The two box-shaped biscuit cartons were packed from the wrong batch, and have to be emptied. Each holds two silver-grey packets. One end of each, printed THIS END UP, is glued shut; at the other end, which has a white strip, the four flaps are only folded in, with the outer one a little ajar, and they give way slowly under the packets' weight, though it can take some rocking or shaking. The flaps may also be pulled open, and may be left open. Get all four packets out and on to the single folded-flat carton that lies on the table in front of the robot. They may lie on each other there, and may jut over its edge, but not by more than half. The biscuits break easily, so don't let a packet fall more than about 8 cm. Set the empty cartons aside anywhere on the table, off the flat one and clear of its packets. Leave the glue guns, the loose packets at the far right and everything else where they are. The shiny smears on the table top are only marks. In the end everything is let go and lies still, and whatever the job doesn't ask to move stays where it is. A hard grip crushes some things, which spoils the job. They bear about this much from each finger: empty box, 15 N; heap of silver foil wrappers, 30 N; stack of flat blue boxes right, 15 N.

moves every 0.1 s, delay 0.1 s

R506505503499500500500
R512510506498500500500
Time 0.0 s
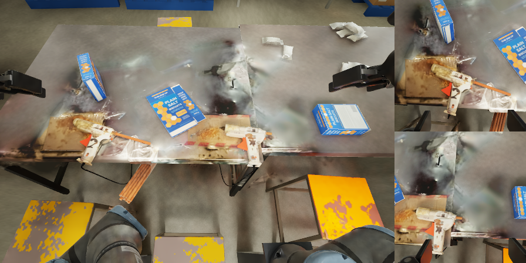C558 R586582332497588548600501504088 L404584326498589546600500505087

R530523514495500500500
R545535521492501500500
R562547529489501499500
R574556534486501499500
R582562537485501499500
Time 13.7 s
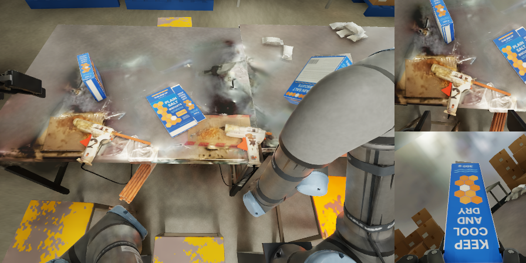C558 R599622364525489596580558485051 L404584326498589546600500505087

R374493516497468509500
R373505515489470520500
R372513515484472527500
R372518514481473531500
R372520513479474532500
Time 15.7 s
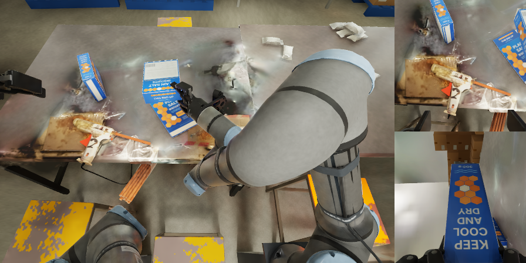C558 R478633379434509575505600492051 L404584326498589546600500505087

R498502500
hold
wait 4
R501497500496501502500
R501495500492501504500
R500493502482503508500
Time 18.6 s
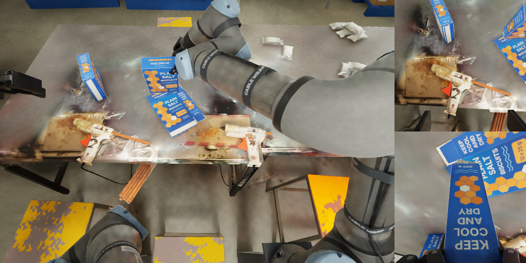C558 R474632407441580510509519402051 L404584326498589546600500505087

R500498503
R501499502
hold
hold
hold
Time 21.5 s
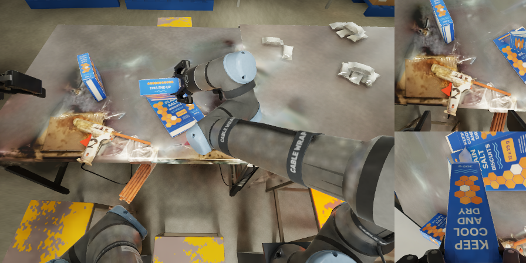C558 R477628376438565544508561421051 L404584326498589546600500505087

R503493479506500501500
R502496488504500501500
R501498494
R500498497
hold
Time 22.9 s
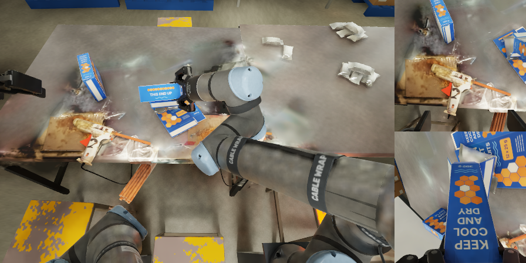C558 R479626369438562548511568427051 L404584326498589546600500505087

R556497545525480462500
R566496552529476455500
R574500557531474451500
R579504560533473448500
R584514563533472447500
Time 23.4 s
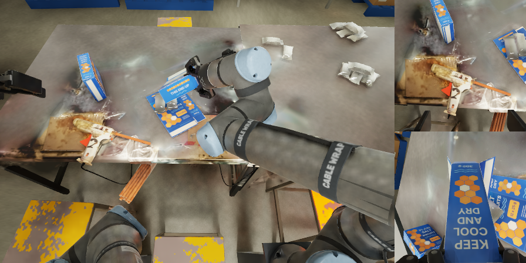C558 R495625382454570554551571452051 L404584326498589546600500505087

R587524565534472446500
R590536567533472447500
R592545567533473448500
R591553565531474450500
R590559562530475451500
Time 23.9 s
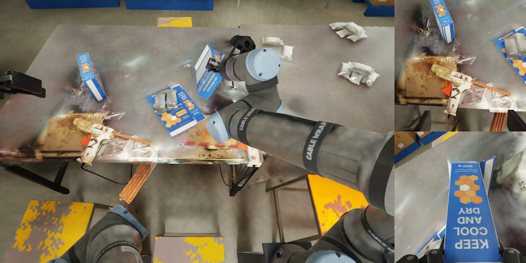C558 R521632402474567569591541494051 L404584326498589546600500505087

R572560548523481462500
R553561535517486472500
R534553520510492483500
R520545511506496490500
R511532505503498495500
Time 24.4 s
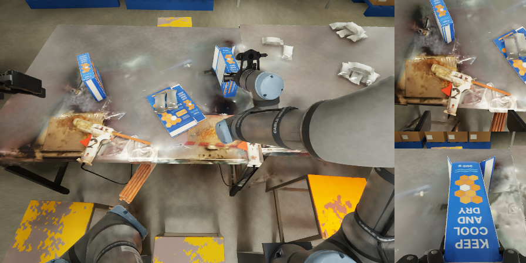C558 R540649416483558580598504518051 L404584326498589546600500505087

R506520502501499497500
R503512501
R502507500
R502504500
R502503500
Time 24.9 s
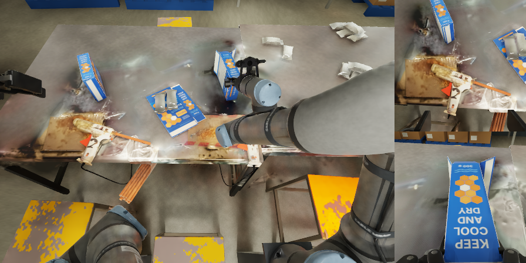C558 R542655417484557580598501519051 L404584326498589546600500505087

R502502500
hold
hold
hold
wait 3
R499499499500500500537
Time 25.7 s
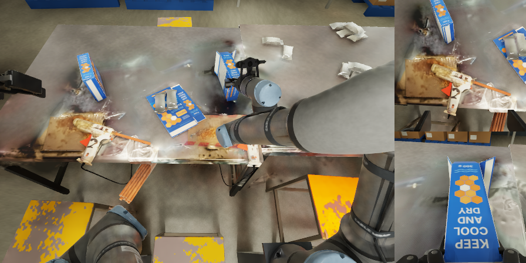C558 R542656417484558580598500519051 L404584326498589546600500505087

R499499499500500500537
R501491491500500500537
R502483484501500500537
R506464465501500501530
R510448448500500501514
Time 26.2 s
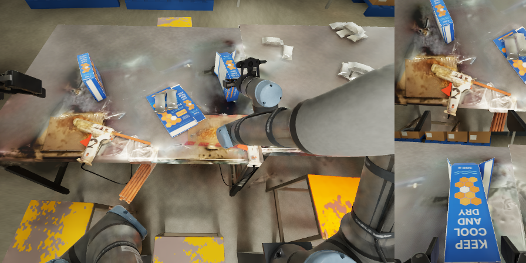C558 R542654415484558580598500519081 L404584326498589546600500505087

R510446446
R510449449
R507464463
R505478476
R502488487
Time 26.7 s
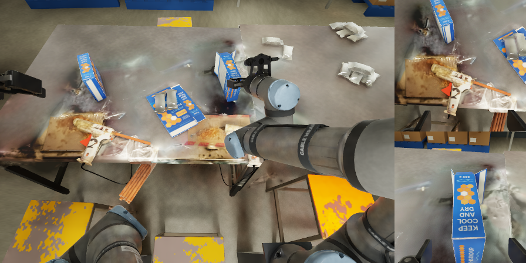C558 R545640401484557580598501519088 L404584326498589546600500505087

R501494494
R500497497
R500499499
hold
hold
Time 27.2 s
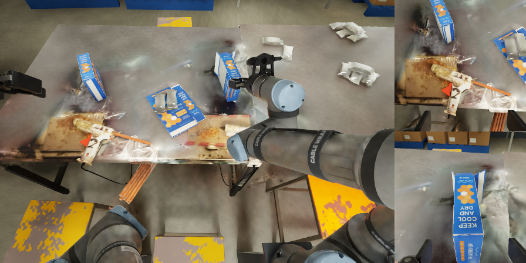C558 R546638399484557580598501519088 L404584326498589546600500505087

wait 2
L498503507500505501500
L496506514499509503500
L491514533499522506500
L487521550498533509500
L482528567497545513500
L479533579497553515500
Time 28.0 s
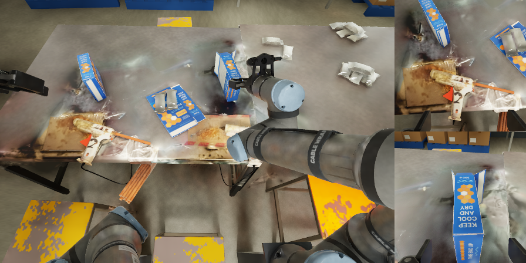C558 R546638399484558580598501519088 L401587335502589545599505485087

L476537587496558516500
L475539592496561517500
L475541594496562517500
L474542595496563518500
L474542595496563518500
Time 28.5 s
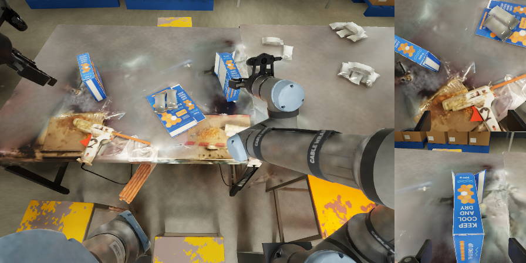C558 R546638399484557580598501519088 L395597358511592538575517436087

L474543595496564518500
L474543595496564518500
L474543595496564517500
L474543595496564517500
L473543595496564517500
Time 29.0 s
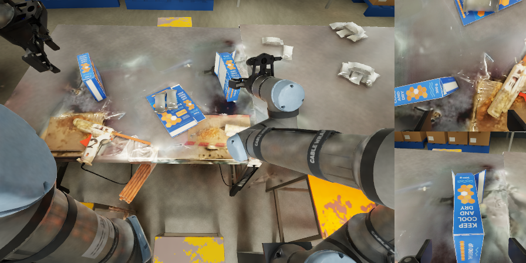C558 R546638399484557580598501519088 L386609387514596525515523404087

L473543594496564517500
L473544594495563518500
L473548594495562518500
L474553594495562517500
L475557590496558516500
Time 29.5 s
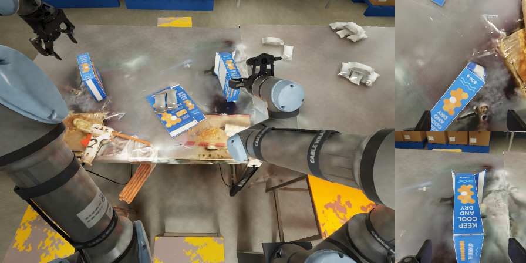C558 R546638399484557580598501519088 L378621415509599513449515415087

L476561585496554515500
L481554569497543512500
L485545554497534509500
L491531535498522506500
L495519521499513504500
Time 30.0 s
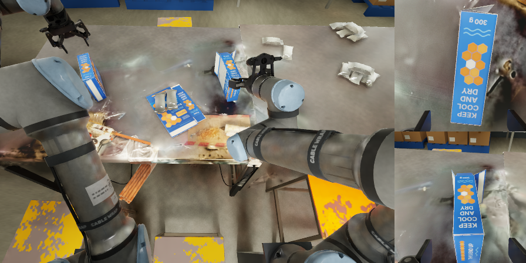C558 R546638399484557580598501519088 L371637439499600507413503451087

L497511511499507502500
L499506505500503501500
L500503502
L500502501
hold
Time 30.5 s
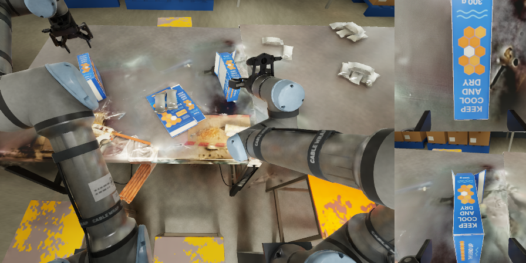C558 R546638399484557580598501519087 L370641442497600506409500459087

hold
hold
hold
hold
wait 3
L500509495500500500484
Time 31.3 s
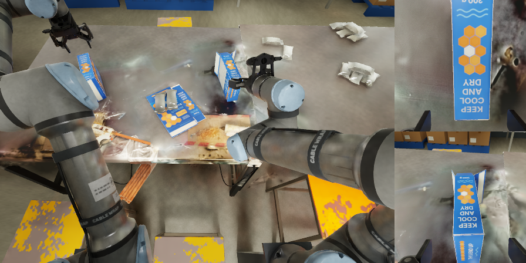C558 R546638399484557580598501519087 L370641443497600506409500459087

L500518491500500500484
L500532489500500500484
L499542489
L498545492500500500492
L498544496
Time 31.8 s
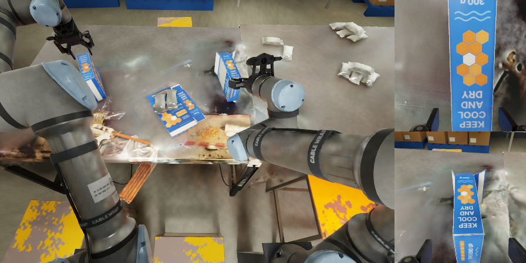C558 R546638399484557580598501519087 L370650440498600506409500459071

L498531498500500500478
L498519499500500500478
L499511500500500500478
L499506500
L499503500500500500487
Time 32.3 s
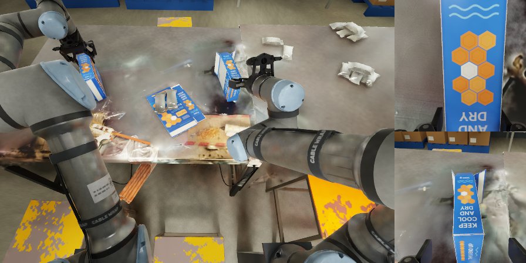C558 R546638399484557580598501519087 L370657440497600506409500459051

L499499499
hold
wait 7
L501491495498499499500
L504483491496497498500
L517468477490491495500
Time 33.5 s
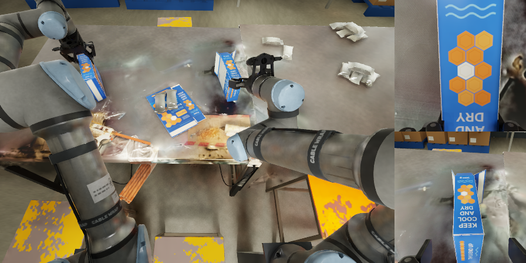C558 R546638399484557580598501519087 L370657439498600505409500459051

L530454466484485491500
L553455452476477486500
L574460441471471482500
L589469434466466480500
L598475430463463478500
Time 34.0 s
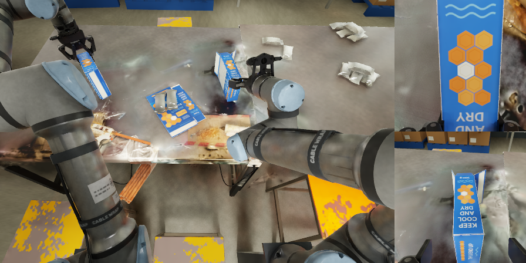C558 R546638399484557580598501519087 L381646428510599487418501443051

L603477428461461479500
L605479428459460479500
L602480431455460485500
L598480433451460491500
L593481437447462497500
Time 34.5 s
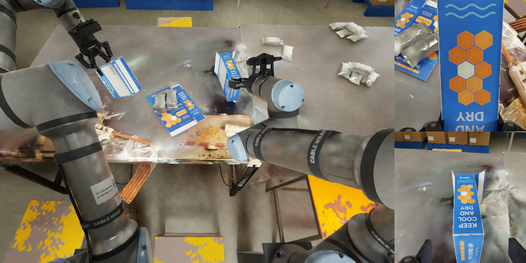C558 R546638399484557580598501519087 L411640406541582460445486417051

L590482440444463501500
L587483443443464503500
L586484444442465503500
L585484445442465504500
L585484446441466504500
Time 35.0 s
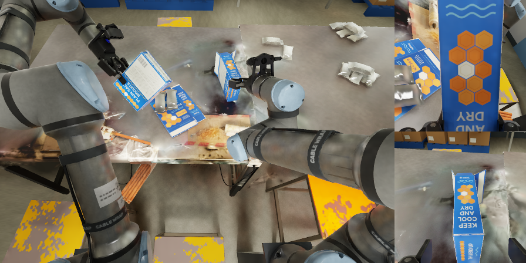C558 R546638399484557580598501519087 L438635388562552441478439424051

L585484446441466504500
L585485446441466504500
L582486448443467504500
L579487450445468504500
L565489459455473503500
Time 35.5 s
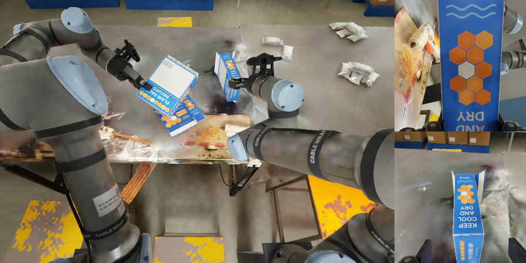C558 R546638399484557580598501519087 L465630370584516447502403475051

L552492467464479503500
L534495479476486502500
L521497487485492501500
L512499493492496500500
L506499497496498500500
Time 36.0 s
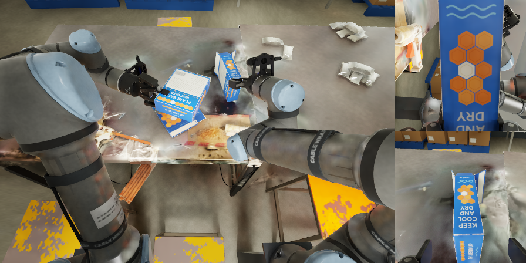C558 R546638399484557580598501519087 L477628362592504460506400505051

L504500499
L502500500
hold
hold
hold
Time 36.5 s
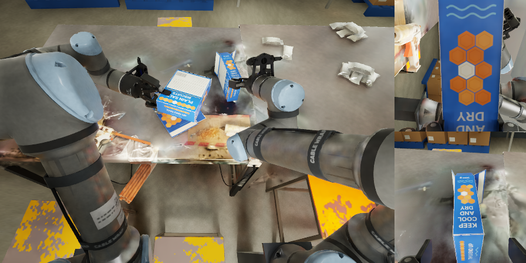C558 R546638399484557580598501519087 L478628361592502461506400508051

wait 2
L499497501496499499500
L499494502492498498500
L499492505481497497500
L499492509471495496500
L501498513461494496500
L503504516455493497500
L505511520451491498500
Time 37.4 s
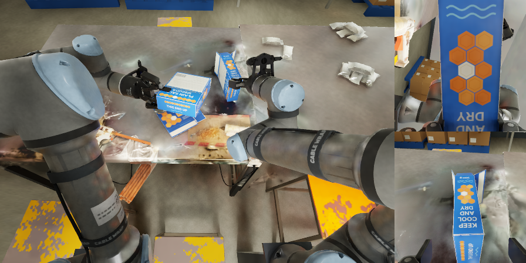C558 R546638399484557580598501519087 L479626363593490466502406533051

L507516523449490499500
L509516530450493504500
L511515536450498509500
L513512542453505516500
L515508547455511520500
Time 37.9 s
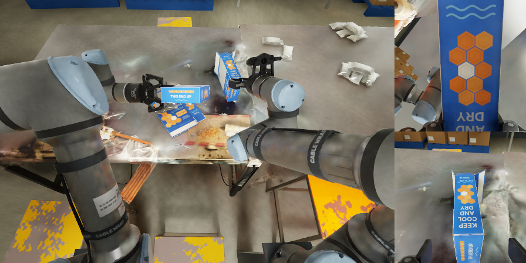C558 R546638399484557580598501519087 L481630372596480480502434575051

L515505549458516522500
L515504549460518523500
L513503542467516520500
L511502534473514517500
L507502523482509512500
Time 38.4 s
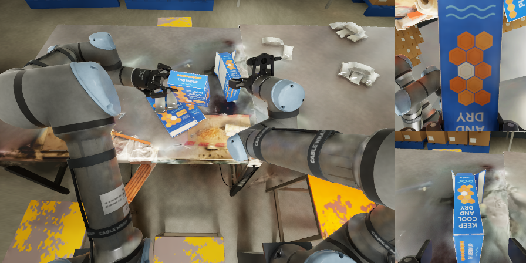C558 R546638399484557580598501519087 L485630385595491472524469592051

L505502514489506507500
L502502507494503504500
L501502503497502502500
L500502501
hold
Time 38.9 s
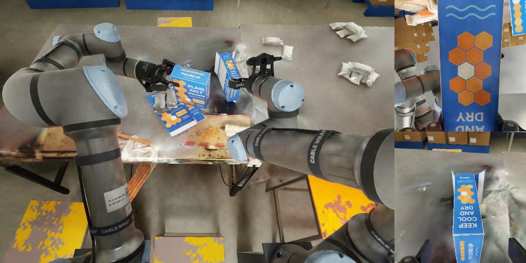C558 R546638399484557580598501519087 L487631389594495466532483593051

hold
hold
hold
hold
hold
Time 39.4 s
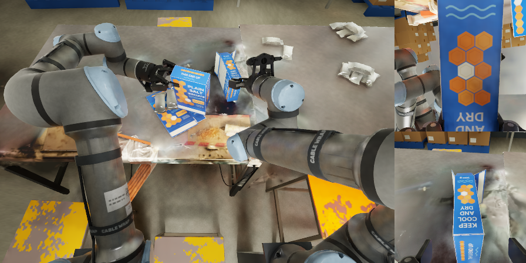C558 R546638399484557580598501519087 L487631389594495466533483593051

hold
hold
L498500493504499498500
L496500486508499497500
L491500472516500495500
L486500460523500493500
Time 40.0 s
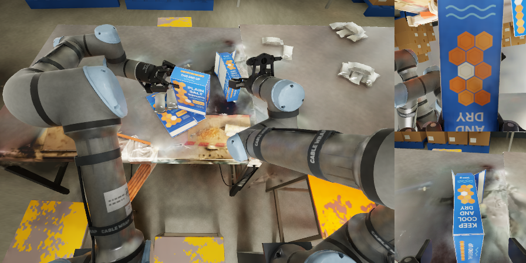C558 R546638399484557580598501519087 L486632387594494466532479592051

L482498450527500491500
L480496443529500490500
L479492440528500491500
L479488438526500491500
L479484438523500492500
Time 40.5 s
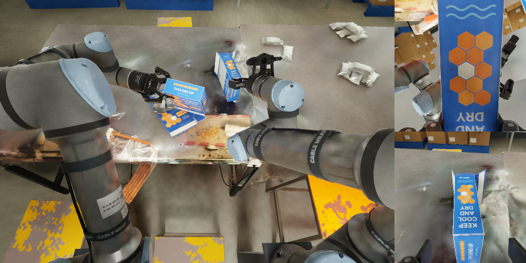C558 R546638399484557580598501519087 L481631373593495465529454584051

L480481439521500493500
L482482447517500495500
L485483455514500496500
L490488469509500497500
L493492480506500498500
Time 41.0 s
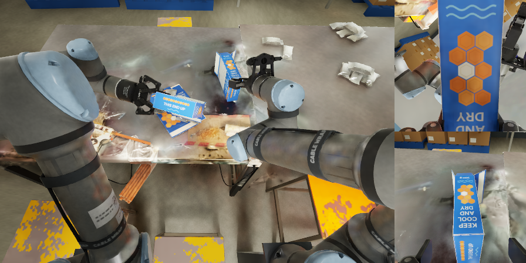C558 R546638399484557580598501519087 L476626357593496464526436573051

L496495489503500499500
L498497494
L499498497
hold
hold
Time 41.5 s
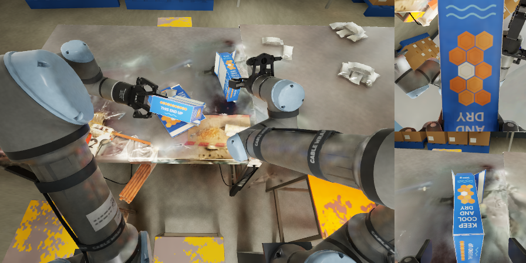C558 R546638399484557580598501519087 L475625353593496464525433570051

hold
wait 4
L493497506501499504500
L486494510502499508500
L467484523504498519500
L450475534506497529500
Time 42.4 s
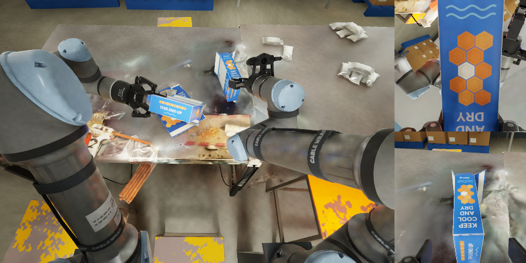C558 R546638399484557580598501519087 L473624354593499464526434570051

L432469546509496539500
L419464555511495546500
L408472562512494552500
L401480567513493555500
L399500569513492557500
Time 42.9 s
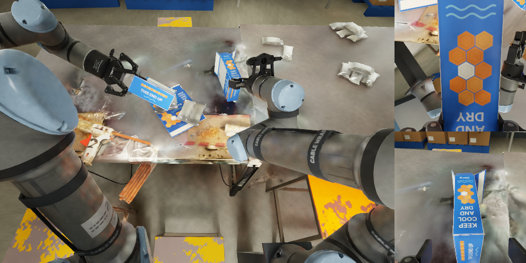C558 R546638399484557580598501519087 L453616367587538468549443565051

L399517570514492557500
L402536569513492555500
L405550567513493553500
L408560566512493552500
L410566565512494551500
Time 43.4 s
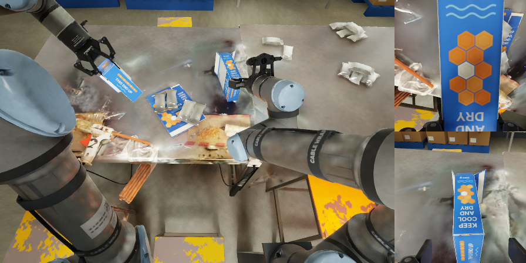C558 R546638399484557580598501519087 L421625389547586483572473563051

L419569558511494546500
L428571552510495541500
L448566537507496529500
L466562525505498519500
L481552514503499511500
